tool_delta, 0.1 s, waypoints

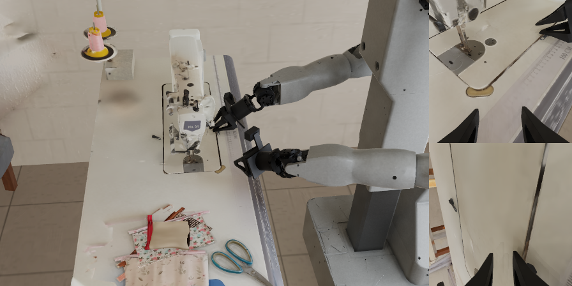R -2 1112 1456, -80 59 -12, 58 81 10, 19. L 83 1072 1242, -64 47 61, 69 0 72, 41. Base. Camera 1129, 0 63 78, 100 0 0

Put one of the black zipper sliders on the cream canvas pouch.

R499507490497499501502 L509518522491500505501 B500500500
